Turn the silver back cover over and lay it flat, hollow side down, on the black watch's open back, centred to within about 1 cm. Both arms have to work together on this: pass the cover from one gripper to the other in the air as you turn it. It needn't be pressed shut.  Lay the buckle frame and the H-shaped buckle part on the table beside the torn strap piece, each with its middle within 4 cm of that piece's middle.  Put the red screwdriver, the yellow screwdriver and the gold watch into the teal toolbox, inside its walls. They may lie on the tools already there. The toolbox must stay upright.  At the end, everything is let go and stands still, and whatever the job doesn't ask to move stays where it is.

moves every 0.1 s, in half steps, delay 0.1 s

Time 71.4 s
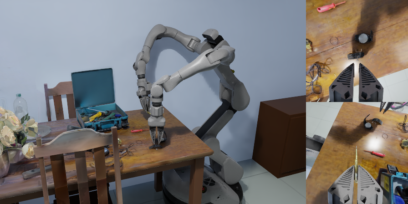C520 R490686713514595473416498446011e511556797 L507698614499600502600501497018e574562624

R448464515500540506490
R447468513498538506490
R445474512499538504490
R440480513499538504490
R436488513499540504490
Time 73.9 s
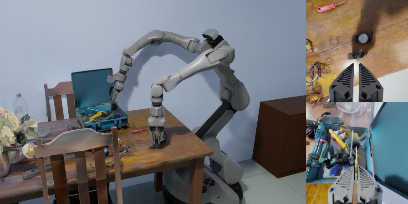C520 R420679738462592494460489591011e508569792 L507698614499600502600501497018e574562624

R475556523
R477568524
R479576524
R488560517
R499544510
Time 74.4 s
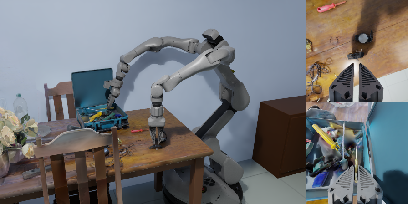C520 R413692742462592495462489592011e507581788 L507698614499600502600501497018e574562624

R501524504502500501514
R498510506502500501512
R498504506502500501511
R498504506
R500504506
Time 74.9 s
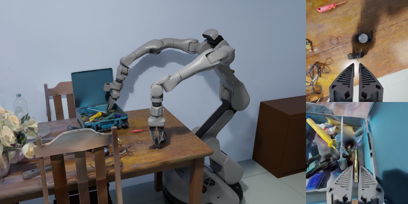C520 R413696742462592495462489592021e508584786 L507698614500600502600501497018e574562624

R500504506
R499502504
R502466501
R508428496
R508404488
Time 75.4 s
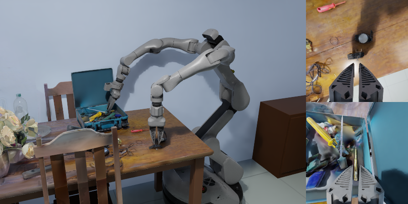C520 R414693743462592497462487592021e507582787 L507698614500600502600501497018e574562624

R507400486
R504436489
R500472494
R501494496
R501496496
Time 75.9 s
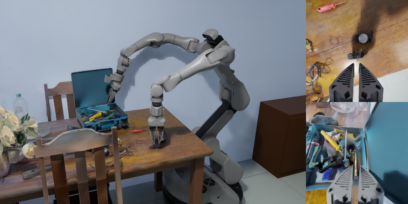C520 R415679742461592497462487592021e508572790 L507698614500600502600501497018e574562624

R501496496
R501496496
R501496496
hold
hold
hold
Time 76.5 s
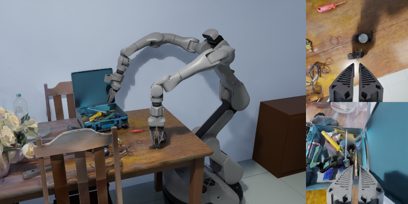C520 R416679741462592496462488592021e508572790 L507698614500600502600501497018e574562624

hold
R514500484498502499500
R528502468
R539500455498500499505
R546498448496500499505
R547498445
R527498467
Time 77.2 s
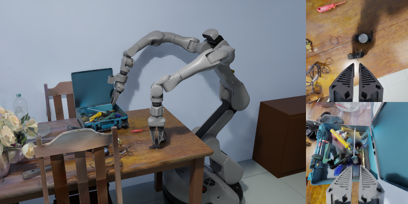C520 R425679732463593495463490592025e508569790 L507698614500600502600501497018e574562624

R527498465497502501505
R538498454496504499505
R548500443
R527500465
R530500464e498508499
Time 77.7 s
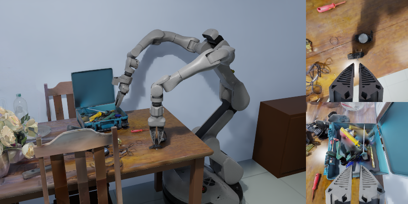C520 R434679722464593494464492593029e508567789 L507698614500600502600501497018e574562624

R539500455497502501500e498512499
R552510450496502499500
R533508472
R531504466499500497508
R541504455499502497508
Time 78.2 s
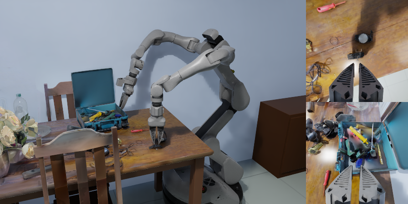C520 R443679712464593492465494594031e508568788 L507698614500600502600501497018e574562624

R552504444496502499505
R534506465
R534506465
R541504455498502499500e499514478
R554504443e499516474
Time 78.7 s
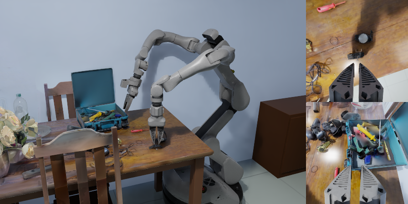C520 R453678701465593491466497594036e508568783 L507698614500600502600501497018e574562624

R534510470
R535516468499500497508
R543518456497502497508
R554520445497502497505
R533514467
